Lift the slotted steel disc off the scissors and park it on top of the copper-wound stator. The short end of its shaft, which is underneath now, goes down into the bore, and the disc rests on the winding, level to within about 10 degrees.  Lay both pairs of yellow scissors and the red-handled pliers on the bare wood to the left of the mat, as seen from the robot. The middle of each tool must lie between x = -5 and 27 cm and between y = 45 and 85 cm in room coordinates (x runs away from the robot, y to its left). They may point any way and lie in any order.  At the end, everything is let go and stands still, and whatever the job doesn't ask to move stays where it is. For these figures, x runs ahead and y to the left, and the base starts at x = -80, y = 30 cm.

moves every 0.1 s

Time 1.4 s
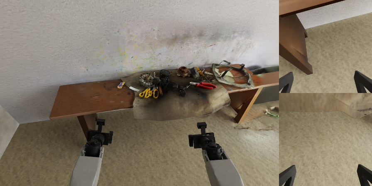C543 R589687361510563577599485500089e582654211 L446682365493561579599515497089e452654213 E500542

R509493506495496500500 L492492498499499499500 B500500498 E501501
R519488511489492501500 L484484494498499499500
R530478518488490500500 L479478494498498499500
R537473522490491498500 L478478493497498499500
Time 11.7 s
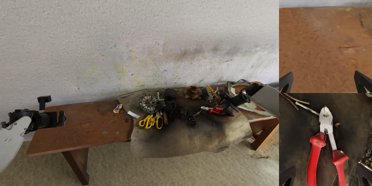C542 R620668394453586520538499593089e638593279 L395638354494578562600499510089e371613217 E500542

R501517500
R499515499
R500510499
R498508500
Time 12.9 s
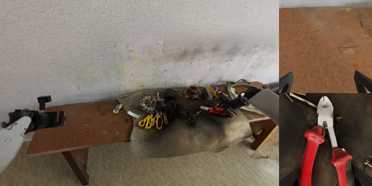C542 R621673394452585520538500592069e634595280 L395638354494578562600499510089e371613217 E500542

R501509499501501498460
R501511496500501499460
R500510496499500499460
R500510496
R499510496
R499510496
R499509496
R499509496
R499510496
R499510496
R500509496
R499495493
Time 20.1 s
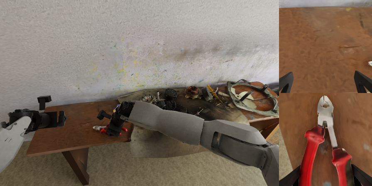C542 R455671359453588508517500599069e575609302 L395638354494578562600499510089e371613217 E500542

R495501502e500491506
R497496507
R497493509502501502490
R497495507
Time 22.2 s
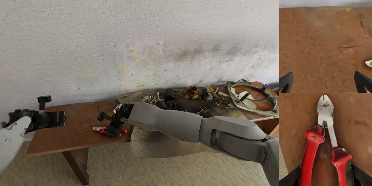C542 R455673360452587509517499599069e575605304 L395638354494578562600499510089e371613217 E500542

hold
hold
R500500500500500500522
R500500500500500500522
R500500500500500500519
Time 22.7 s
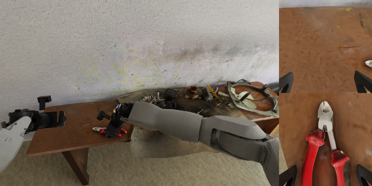C542 R454672360450586509517499599087e575605304 L395638354494578562600499510089e371613217 E500542

R502505499
R502506498
R502504499
R501503499
R501488500
R501474499
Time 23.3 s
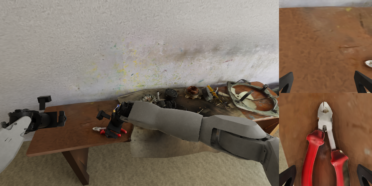C542 R454671360451587509517499599088e575605304 L395638354494578562600499510089e371613217 E500542

R502465500
R505460506
R515465510502503501471e520479508
R521472509502507502471e527484504
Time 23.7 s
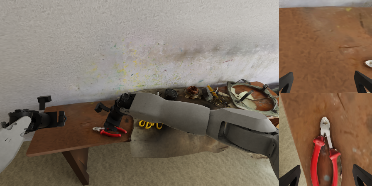C542 R455655360449585511520499598067e580599307 L395638354494578562600499510089e371613217 E500542

R529479512502510503484
R533485512502512504500
R536495509501512504500
R536500506500511503500e534503489
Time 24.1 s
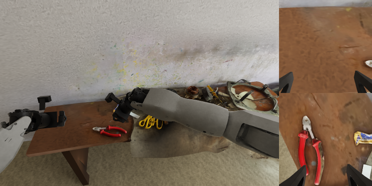C542 R467648366447582523536497593058e592600303 L395638354494578562600499510089e371613217 E500542

R535500506501511503500e533498491
R535493510502511504500
R534485515503512505500
R534492511502512504500e529497489
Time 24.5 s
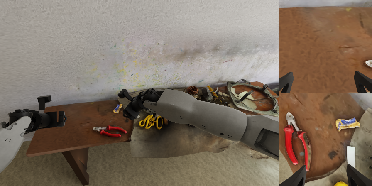C542 R480644371447578534551497586058e603601299 L395638354494578562600499510089e371613217 E500542

R533498507501511504500e529493490
R535497508501510503500
R536489514503512503500
R535492512502512504500
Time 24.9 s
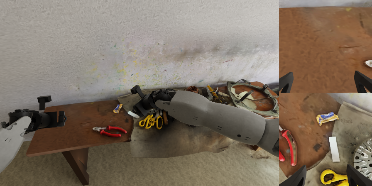C542 R493640376450574545565497576058e613600294 L395638354494578562600499510089e371613217 E500542

R532496508501510504500e524493489
R534499509501510503500e524490491
R536498513502511503500
R535491519503512505500
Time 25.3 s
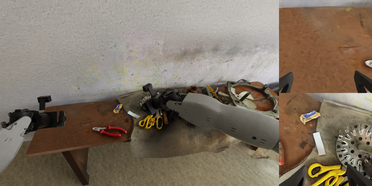C542 R506639380453570554575500566058e621599290 L395638354494578562600499510089e371613217 E500542

R521498509501507502500
R517505505500506502500
R516506507501507503500e508499495
R517506508501508503500e507499495
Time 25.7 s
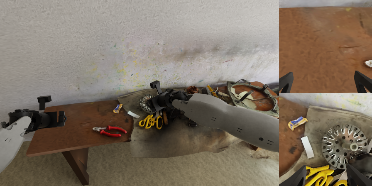C542 R513640384456567560582503558058e624599287 L395638354494578562600499510089e371613217 E500542

R514503506500505500500
R511501507501504501500
R509501508501504502500
R510504507501504501500
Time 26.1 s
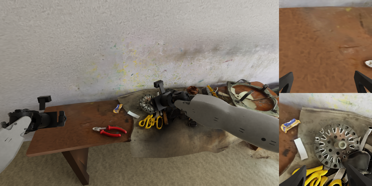C542 R516639386458565563585503553058e626599286 L395638354494578562600499510089e371613217 E500542

R509505505500504501500
R508505505500504501500
R508504505500504501500
R508503505500503501500
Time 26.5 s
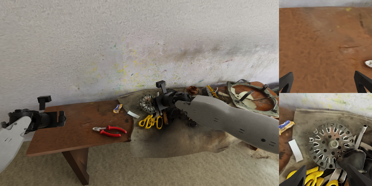C542 R519641388460564565587504549058e626600285 L395638354494578562600499510089e371613217 E500542

R507503505500503501500
R506503503
R503502501
R502501500
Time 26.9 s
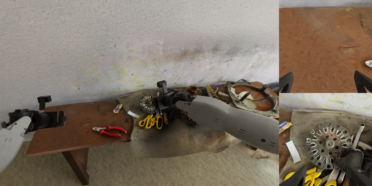C542 R520641389461564566588505547058e626601285 L395638354494578562600499510089e371613217 E500542

hold
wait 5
R497509511501499500491
R494518521502499500491
R497513517501500500495
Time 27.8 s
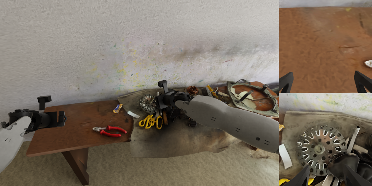C542 R522645395462563568589504546049e624601286 L395638354494578562600499510089e371613217 E500542

R489512511
R487511512
R491513516
R493508508
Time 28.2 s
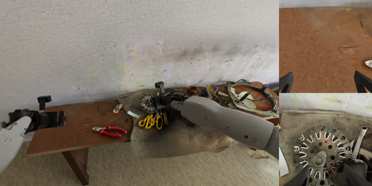C542 R518651399461563567588505547049e619603289 L395638354494578562600499510089e371613217 E500542

R494506506
R494505508
R495506509
R494504506
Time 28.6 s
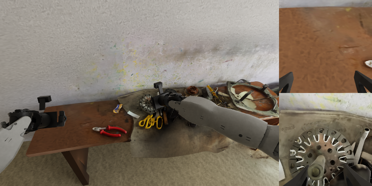C542 R517653401461563567588505547049e616604290 L395638354494578562600499510089e371613217 E500542

R493503505
R495503506e492506501
R495504506e492506501
R495504504
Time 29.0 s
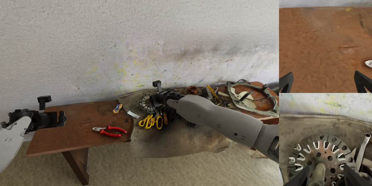C542 R516653404461562568588505547049e613605291 L395638354494578562600499510089e371613217 E500542

R496504501500500500460
R498503499500500500460
R499502499500499500465
R500501500500500499484
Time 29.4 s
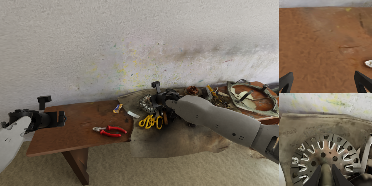C542 R514654404460562567588506547017e612605291 L395638354494578562600499510089e371613217 E500542

R500501500500500499484
R500501501500500499484
hold
hold
R502501501
R502501501
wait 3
R492490503
R483478505
R482469504
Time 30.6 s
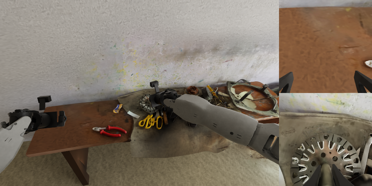C542 R513653404464565566589503546017e610605293 L395638354494578562600499510089e371613217 E500542

R482459503
R489453503495501499490
R492446504491504496490
R494442509491504494490
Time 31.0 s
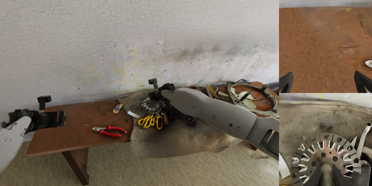C542 R515649402475579555591501541017e607602296 L395638354494578562600499510089e371613217 E500542

R492443510491504495490
R498452509492505496490
R503459508494505498490e496466519
R514466510498505501490e512464512
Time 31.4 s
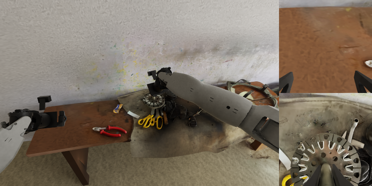C542 R517641402485589544594499535017e603595302 L395638354494578562600499510089e371613217 E500542

R525464514502505502490e521467506
R536462522506506502490
R538466522506506501490
R532473516504506502490
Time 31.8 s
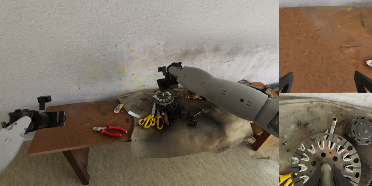C542 R533637406490589545596497527017e611588302 L395638354494578562600499510089e371613217 E500542

R529478514503506503490e520475499
R526478514503505504490e520471500
R529471517504505503490
R529464521506506503490
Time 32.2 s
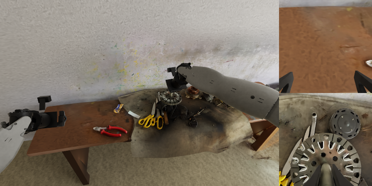C542 R545639408493589545598497519017e617583300 L395638354494578562600499510089e371613217 E500542

R523468518505505503490
R517474514504503503490e512473501
R505478510503501503490e508471504
R503472511504501503490
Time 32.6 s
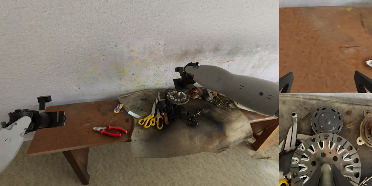C542 R555640410497590544599496514017e621578299 L395638354494578562600499510089e371613217 E500542

R501464516506502504490
R501467514506502504490
R501474511504501503490e504479503
R501478509503500503490e504478503
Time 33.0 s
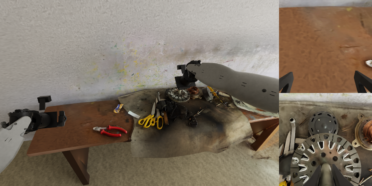C542 R557639411497589545599497513017e622575300 L395638354494578562600499510089e371613217 E500542

R501473511504500502490
R500468514506501503490
R500471513505501503490
R498475510504501503490
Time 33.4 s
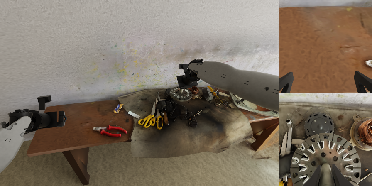C542 R560637412498589546599497511017e623573299 L395638354494578562600499510089e371613217 E500542

R494477508504500503490
R492477508504500503490
R491477508504500503490
R491477508504499503490
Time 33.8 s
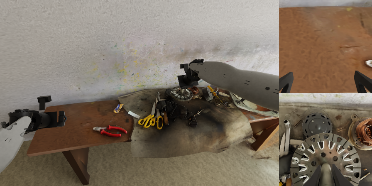C542 R561636413498589546599497510017e624572299 L395638354494578562600499510089e371613217 E500542

R491477508503499503490
R493481507503500502490
R495487504
R497496501
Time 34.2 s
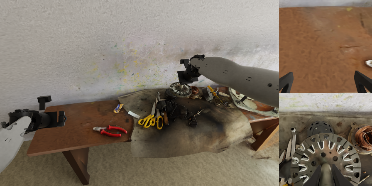C542 R559631415496587549599499510017e624571300 L395638354494578562600499510089e371613217 E500542

R499502498
R500502499
R500502500
hold
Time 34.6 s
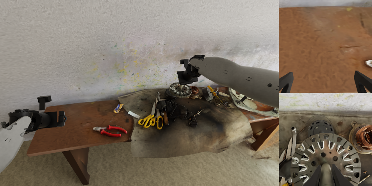C542 R559631415496587549599499510017e624571300 L395638354494578562600499510089e371613217 E500542

hold
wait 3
R512500508
R524500517
R534499523
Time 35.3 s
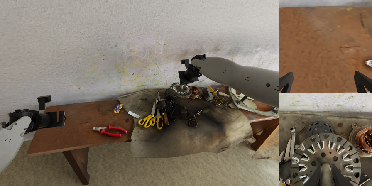C542 R561632417493588548599501513017e623571300 L395638354494578562600499510089e371613217 E500542

R537496524
R534495524
R530495523
R529496523
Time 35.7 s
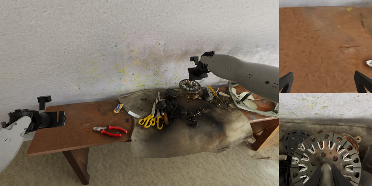C542 R578632427496587548599499510017e622570301 L395638354494578562600499510089e371613217 E500542

R527497522
R525502521
R522507519
R514506512
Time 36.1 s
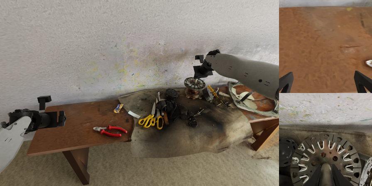C542 R588635434497587549599498510017e618569304 L395638354494578562600499510089e371613217 E500542

R504510505
R498513502
R496516501
R497516500
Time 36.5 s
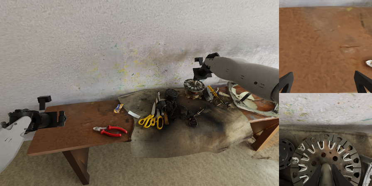C542 R588639434496587549599499511017e616571304 L395638354494578562600499510089e371613217 E500542

R501511501e497511499
R502505502e498509499
R501506501
R501508501
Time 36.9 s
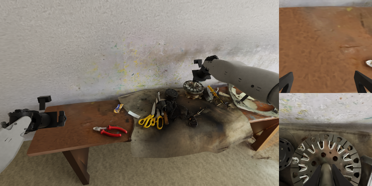C542 R588642435496587549599499511017e615574304 L395638354494578562600499510089e371613217 E500542

R502508501
R500507501
R498504501
R499501502
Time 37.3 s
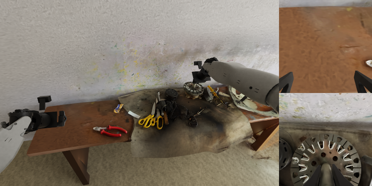C542 R588645435496587549599499510017e614575304 L395638354494578562600499510089e371613217 E500542

hold
hold
hold
hold
hold
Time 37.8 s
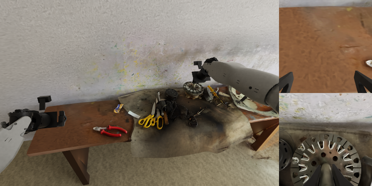C542 R588645435496587549599499510017e614575304 L395638354494578562600499510089e371613217 E500542

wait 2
R500500500
R500502500
R500502500 Le484477502
R500503499 Le479468503
R500503499500499500540 L497498499e484475503
R500503499500499500540 L497497500
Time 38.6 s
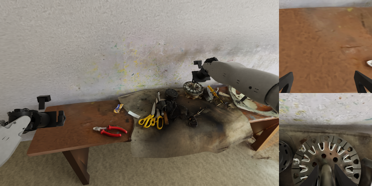C542 R588643437495586551599499511033e614575305 L394637355493578562600501510089e366606217 E500542

R500505498499500500537 L503503499
R501516492497500499516 L504505499
R502522489496500499500
R500521489496499499500
